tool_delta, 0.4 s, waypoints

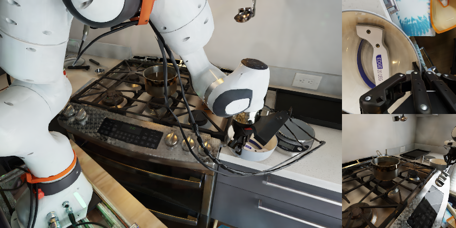R 232 585 564, 6 100 7, -71 10 -70, 5. Camera 640, -1 60 80, 100 2 0

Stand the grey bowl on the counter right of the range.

R501493507502501502495
